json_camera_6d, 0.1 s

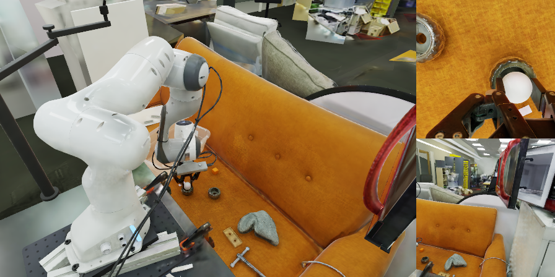R -102 226 1284, 0 85 52, -96 14 -24, 35. Camera 1030, 0 -78 -63
{"arm": {"position": [-0.102, 0.226, 1.284], "rotation": [0.281, 0.501, -0.818, -0.960, 0.143, -0.242], "gripper": 0.035}}

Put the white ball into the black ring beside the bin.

{"arm": {"position": [-0.102, 0.226, 1.284], "rotation": [0.282, 0.499, -0.820, -0.960, 0.146, -0.241], "gripper": 0.007}}
